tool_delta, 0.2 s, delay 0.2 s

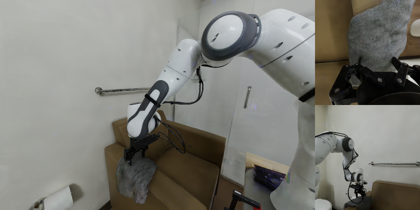R -112 447 505, 0 100 -1, -70 0 -71, 88. Camera 396, 0 21 98, 100 -2 0

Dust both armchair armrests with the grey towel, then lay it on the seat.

R498500503500499499460
